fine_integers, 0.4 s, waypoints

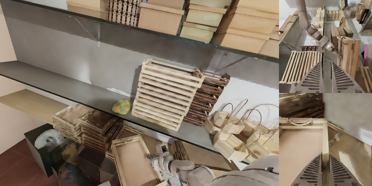R 387 -400 207, 68 -2 -73, -4 -100 0, 22. L 278 -85 331, 13 -99 3, 1 -3 -100, 26. Base. Head -29 31. Camera 61 -2 925, 74 -48 -46, -44 -87 20
38727,-39990,20711,29089,-547,11526,2231,27844,-8478,33093,-1352,21133,-21867,2637,0,0,0,-5051,5398

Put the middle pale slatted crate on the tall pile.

38744,-36991,29000,29976,5523,11896,0,27307,-8836,29388,-1314,21228,-21842,2701,0,1,0,-5052,5380
